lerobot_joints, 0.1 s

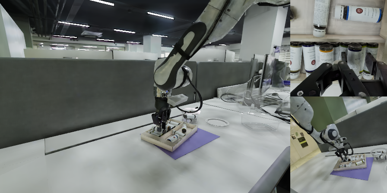R joints 1 44 5 -101 -3 145 -7, 655 63 50, 0 0 -100, -24 97 0, 32. Camera 149 525 361, 80 -57 -21, -58 -81 -1
{"j1.pos": 1.1, "j2.pos": 43.8, "j3.pos": 4.9, "j4.pos": -100.8, "j5.pos": -3.4, "j6.pos": 144.9, "j7.pos": -7.3, "grip.pos": 39}

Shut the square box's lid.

{"j1.pos": 0.8, "j2.pos": 41.5, "j3.pos": 5.2, "j4.pos": -102.1, "j5.pos": -3.3, "j6.pos": 143.8, "j7.pos": -7.8, "grip.pos": 43}
